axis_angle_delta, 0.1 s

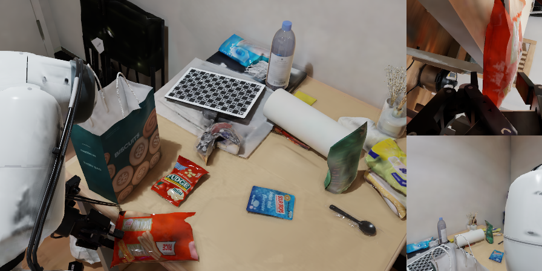R 276 194 13, 44 -81 -39, 29 -28 91, 51. Camera -8 -330 971, 54 44 -72, 64 -77 0

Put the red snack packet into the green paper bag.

position: 1.1 -0.9 -0.7; rotation: -0.50 -0.84 0.20 4.9; gripper: 5.1
